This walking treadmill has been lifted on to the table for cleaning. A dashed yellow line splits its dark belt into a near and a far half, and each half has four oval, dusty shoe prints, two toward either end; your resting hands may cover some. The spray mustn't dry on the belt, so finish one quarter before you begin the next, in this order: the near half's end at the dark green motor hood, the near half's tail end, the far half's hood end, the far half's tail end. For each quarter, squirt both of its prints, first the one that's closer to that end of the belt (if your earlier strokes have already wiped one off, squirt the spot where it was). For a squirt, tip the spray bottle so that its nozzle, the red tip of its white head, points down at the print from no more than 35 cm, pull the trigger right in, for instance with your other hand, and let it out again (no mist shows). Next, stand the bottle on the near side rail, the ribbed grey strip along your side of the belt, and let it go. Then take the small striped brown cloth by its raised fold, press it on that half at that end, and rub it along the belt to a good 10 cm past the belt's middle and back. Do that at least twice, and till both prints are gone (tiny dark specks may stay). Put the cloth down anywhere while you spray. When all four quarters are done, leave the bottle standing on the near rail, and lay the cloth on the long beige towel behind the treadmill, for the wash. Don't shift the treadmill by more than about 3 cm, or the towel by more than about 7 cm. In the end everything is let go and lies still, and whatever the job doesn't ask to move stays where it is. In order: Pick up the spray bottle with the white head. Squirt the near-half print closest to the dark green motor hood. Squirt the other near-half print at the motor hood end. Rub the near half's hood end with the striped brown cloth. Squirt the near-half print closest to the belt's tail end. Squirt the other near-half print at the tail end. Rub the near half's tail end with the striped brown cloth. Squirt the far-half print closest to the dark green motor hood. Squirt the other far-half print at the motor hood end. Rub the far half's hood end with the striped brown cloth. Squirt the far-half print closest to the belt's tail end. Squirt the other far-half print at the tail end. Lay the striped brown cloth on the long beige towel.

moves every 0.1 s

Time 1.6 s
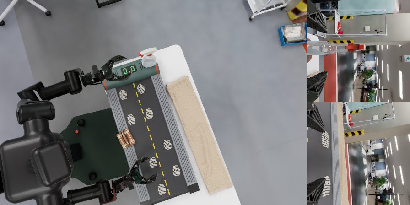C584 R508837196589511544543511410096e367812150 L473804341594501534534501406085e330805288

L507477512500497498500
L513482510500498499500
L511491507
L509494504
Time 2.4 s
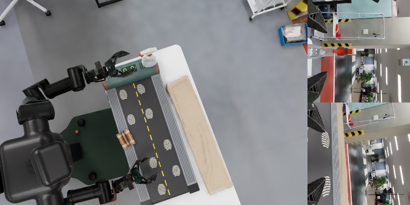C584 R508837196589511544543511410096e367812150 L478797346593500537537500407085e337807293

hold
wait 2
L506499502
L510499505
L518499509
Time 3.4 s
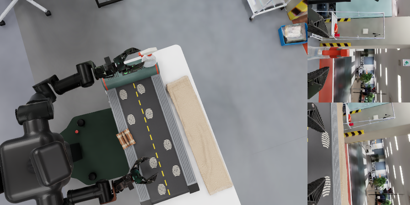C584 R508837196589511544543511410096e367812150 L491797352593500537537500407064e350809299

L514499505500501500492
L514500505
L513500504
L511499504
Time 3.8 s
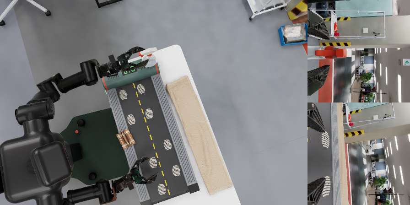C584 R508837196589511544543511410096e367812150 L496797354593500537537499407060e355809301

L509500503
L505500501
L504500501
L506500502
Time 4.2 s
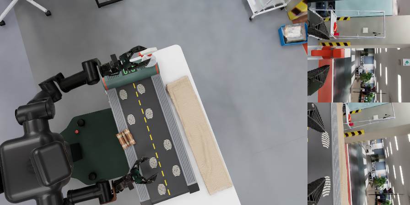C584 R508837196589511544543511410096e367812150 L499797355593500537537499407060e357809302

L507500503
L507500502
L504500501500500500460
L501500500500500500460
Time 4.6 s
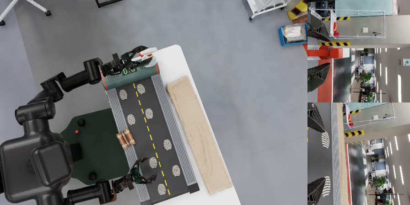C584 R508837196589511544543511410096e367812150 L501797355593500537537499407042e359809303

L500500500500500500460
L500501500500500500468
L500501500500500500470
L500501500500500500470
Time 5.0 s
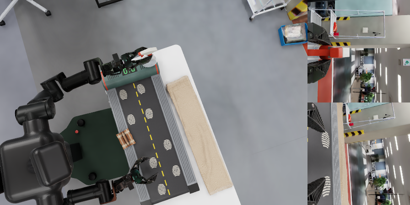C584 R508837196589511544543511410096e367812150 L501797355593499537537499407030e359809303

L500501500500500501470
hold
hold
hold
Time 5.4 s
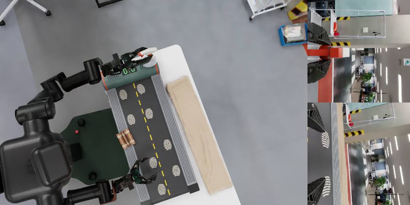C584 R508837196589511544543511410096e367812149 L501797355593500536536500407030e359809303

hold
L500495500
L500490499
Re505499480 L499484493501502499490
Re508498474 L498478487501505498490
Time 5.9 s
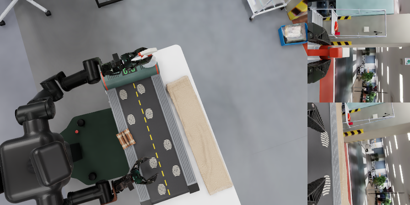C584 R509837196589511543542511410096e368812146 L501795353594501535535500406030e359808304

R498501502 L496482475501509498490
L495488467501512499490
Re509497475 L495493466500512499490
Re512496468 L494493468501512499490
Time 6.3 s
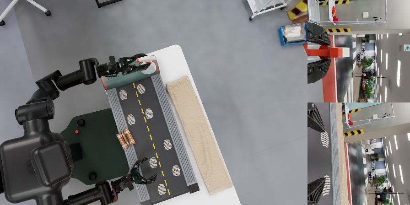C584 R508837196589511543542511410096e370811141 L499792340598501519519499402030e353807305

R499501502 L494494465501513499490
L494494465501512499490
Re512496475 L494494464501512498490
Re515495471 L494494463501513498490
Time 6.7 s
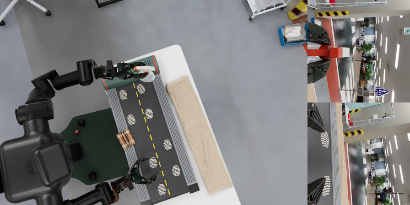C584 R508837196589511544543511410096e372810135 L496792326600501501501500400030e348805306

L494495464500513499490
R495501498500498500490 L494495463500513499490
R492500494500496500490 L494495463501513499490
R491500491500496500491e504489472 L494496463500513499490
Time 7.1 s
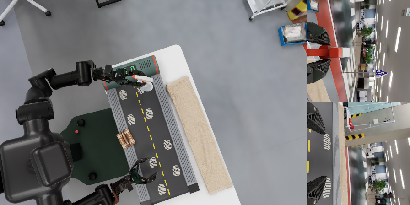C584 R506837196587511548547511412088e372808130 L494792311598501482482499402030e346803307

R483497487500493499495e501484465 L494496463500513499490
R473497485500488499500 L494496462500514499490
R470497480500486499500 L494496462500514499490
R471495479500485498500 L494496463500513498490
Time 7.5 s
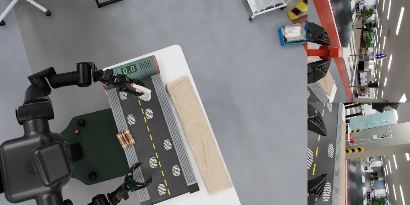C584 R496835192578508562561511421085e371802119 L491792298594501466466499406030e345801309

R472495478500484499500 L494496462500513498490
R474494478500484499500 L494497463500513499490
R477491479500483498500 L494496463500514499490
R479490480500483498500 L494496463500514498490
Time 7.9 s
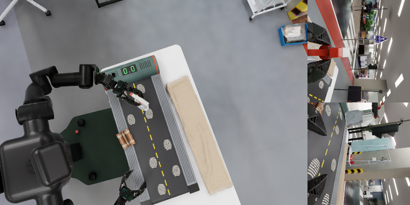C584 R482831185556505583582509444085e372793107 L488793281584501446446499416030e347800311

R484488482500483498500 L494496464500513498490
R486486484500483498500 L494497464500513499490
R491483485500483498500 L493497463501514499490
R495481487501483498500 L493497463500514498490
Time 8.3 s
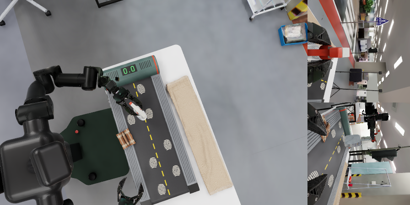C584 R473825180530502595595507470085e379787100 L485794266572501431431499428030e352800313

R499479489501482497500 L494498464500513498490e516505499
R502478490500482497500 L494498464500513499490
R506476492500483497500 L494497463499514499490
R509475494501483498500 L493498463500514499490
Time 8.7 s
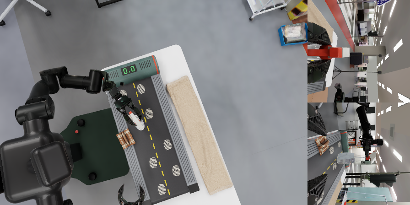C584 R469817176501500600600503499085e391785096 L482795252557501418418499443030e359802313

R511475498501484498500 L493499464500513499490
R513475501500485497500 L493498464500513499490
R511481510500490498500 L493499463499514499490
R509487517500496499500 L493498462499514498490
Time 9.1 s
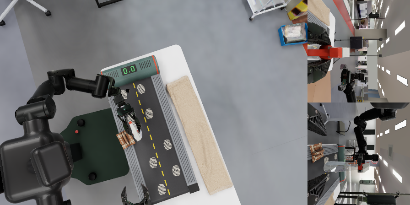C584 R471809178481500598598500519085e403786097 L478796237541501409409499459030e367804312

R503491519500497500500 L493499463499514498490
R504493513 L493498464499514499490
R505496508 L493499464500514499490
R505498505 L493499464500514499490
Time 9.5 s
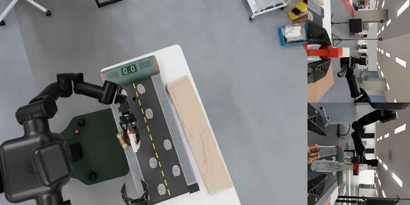C584 R470808183478499598598500522085e405786098 L475798223522501402402499478030e378806308

R505497502 L493499464499513499490
R506497500 L492500464499513499490
R506498500 L492500464500514499490
R506498500 L492499464500514498490
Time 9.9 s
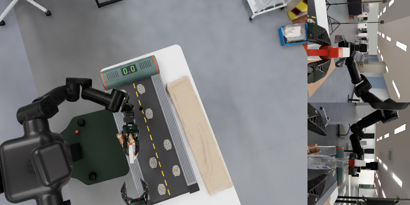C584 R470808184478499598598500522085e405786098 L471799208502501400400499498030e388807302

R506498500 L493501465499514498490
R504498499 L493502469499512499490
R503499500 L495502475499510499490
R502499500 L496500481499508499490
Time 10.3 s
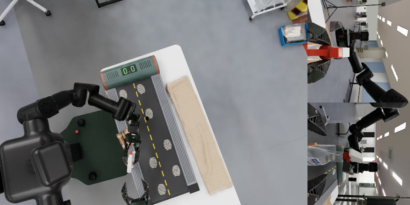C584 R471807184479499598598500521085e406785098 L468801198488500401401499512030e397807295

L498504487500504499490
L498506492500503499490
L498506494
L499503495
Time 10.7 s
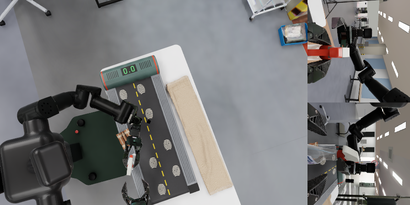C584 R471807184479500598598500521085e406785098 L468805194483500401401499517030e399807292

L499502498
L499504499e503497503
L499505499e504497504
L499505500
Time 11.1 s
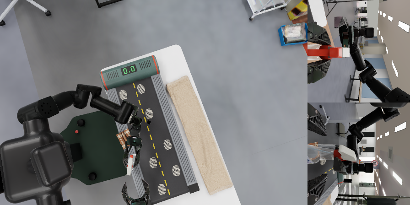C584 R471807184479500598598500521085e406785097 L468807194483500401401499517030e400807292

L500502500
L500502500
L500502499500501500540
L500502499500501500540
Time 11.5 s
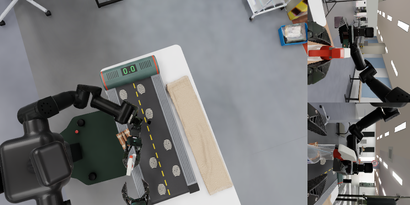C584 R471807184479500598598500521085e406785097 L468807194482500402402499518043e400806292

L500501500500500500536
L499499500500500499518
L499499500500500499506
hold
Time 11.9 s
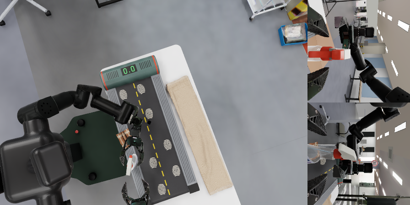C584 R471807184479500598598500521085e406785097 L468807194482500402402500518070e400806292

hold
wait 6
L501500507
L502500514
R498500506 L505500525
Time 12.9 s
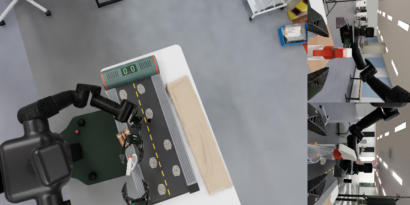C584 R472807184480500598598500520085e406785098 L468808197482500402402500518070e400806294

R496501513 L507499532
R491501524500499500475 L509499536
R489500528500500500475 L508499533
R491499521500499500480 L506499521
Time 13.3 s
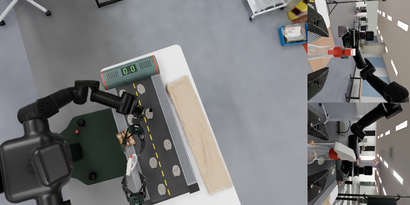C584 R469808192480500598598500520065e405786098 L470808210482500402402500518070e399804298

R493500516500499500492 L505499517
R496499516 L504498517
R495499516 L505499517
R496499513 L504498514
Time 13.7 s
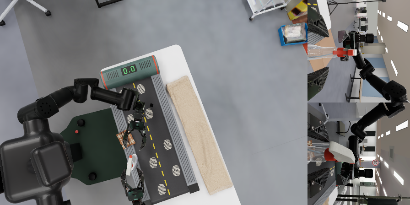C584 R468808198480500598598500520061e405788099 L471808216482500402402500518070e399803300

R497499510 L503499511
R498499507 L503499509
R498499506 L502498508
R498499506 L502498509
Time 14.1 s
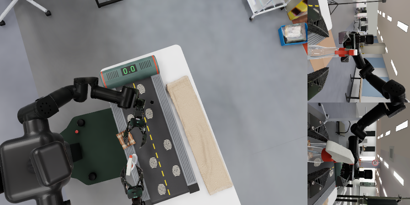C584 R467808201480500598598500520061e405788100 L472808219482500402402500518070e400802301

R498499505 L503498509
R499500504 L503499507e504494507
R499500503500500500460 L502498504e504494506
R499499502500500500460
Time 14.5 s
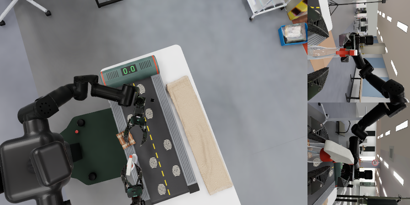C584 R467808202480500598598500520043e405789100 L473808222482500402402500518070e400801303

R499499501500499500460
R500500501500500500467
R500500501500500500471
R500500501500500500471
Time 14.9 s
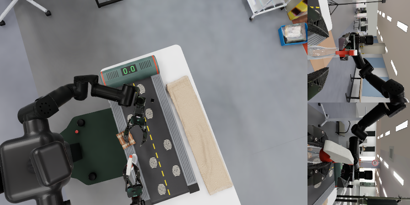C584 R467808202480500598598500520030e406788100 L473807222482500402402500518070e400801304

R500500500500500500471
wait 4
R500495500 L497501504501498500460
R499490500 L493502507502496499460
R500481498498500502490 L486503514503491498460
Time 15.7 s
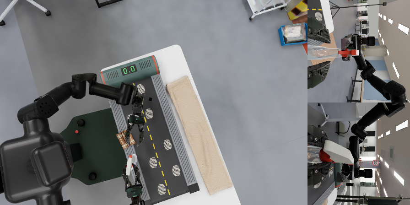C584 R466806202480501598598502520030e406786098 L472808224488502401401501512037e395800307

R500475497496501504490 L481503519504488498460
R499472496492502506490 L476504523505487498469
R496474496489503509490 L474504523506485497482
R493478499487503510490 L472504523506485497500
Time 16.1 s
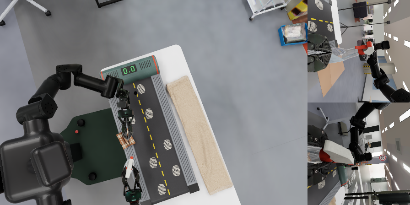C584 R467797201484509598598514515030e407773091 L465809232507509401400504493000e377798318

R490482503487502511490 L471504523505486497500
R486486509487502511490 L472504522505486497500
R485488514487503510490 L471504522506485498500
R482491519487502510490 L470504521506486498500
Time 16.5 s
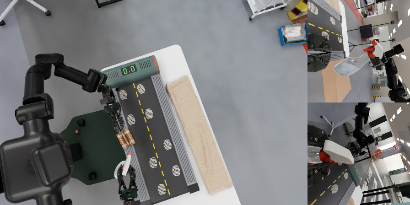C584 R462792205486528595593536503030e410758086 L455810244534516407406511468000e354781330

R481494522488502509490 L469505520506486498500
R480499525489502508490 L472506519505487499500
R487499516494500504490 L477505509503494501500e481470504
R486501515494500505490 L477506510504493500500e461491488
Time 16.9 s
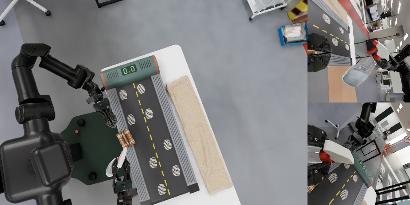C584 R456792213485539591589545495030e419746087 L446812251549521415413517454000e342763335

R485503523492502508490 L477502519505486498500
R479506527491501507490 L473503522505484498500
R479510526492501507490 L475501521504485498500
R478510527493501507490 L478500518504487498500
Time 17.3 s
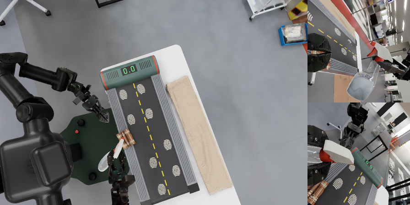C584 R449794224484547587583554486030e433727095 L437813259566525429425524438000e319762322

R480509527493501506490 L485500512503491499500
R479509527493501506490 L490500507501495500500
R480510528494501506490 L495499503
R480510528495500506490 L498500501
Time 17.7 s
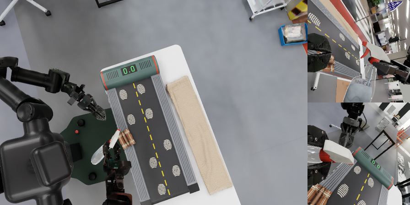C584 R442799235482554582578559478030e446717109 L433813262571526434429525434000e312759316

R481510526495500505490 L501499497
R482509525495501505490 L503499494
R486506520496501504490 L509499486
R490503514498500502490 L513499482
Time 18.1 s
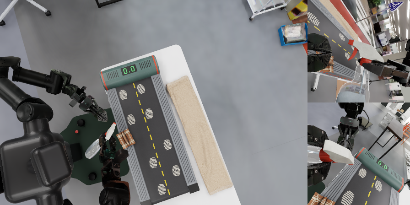C584 R436802243480558579574562473030e454714121 L435814260571526435430525433000e314760317

R496501508 L508497485
R499500504 L506497487
R501499502 L508499488
R501499502 L507498488
